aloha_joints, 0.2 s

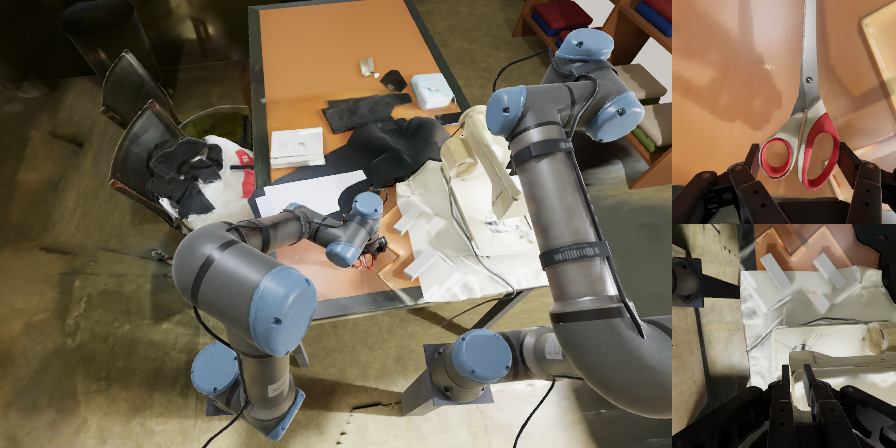R joints -87 -76 -89 -105 90 -91, 383 -416 419, 0 1 -100, 100 7 0, 15. L joints -122 -105 -120 -45 90 -49, 341 -67 44, 0 0 -100, 28 -96 0, 73. Camera -178 24 1074, 54 -1 -84, -4 -100 -2
[-2.133, -1.825, -2.094, -0.794, 1.571, -0.852, 0.84, -1.515, -1.324, -1.554, -1.838, 1.579, -1.595, 0.18]

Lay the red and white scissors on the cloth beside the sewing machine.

[-2.156, -1.846, -2.033, -0.833, 1.572, -0.849, 0.65, -1.515, -1.324, -1.554, -1.838, 1.579, -1.595, 0.18]
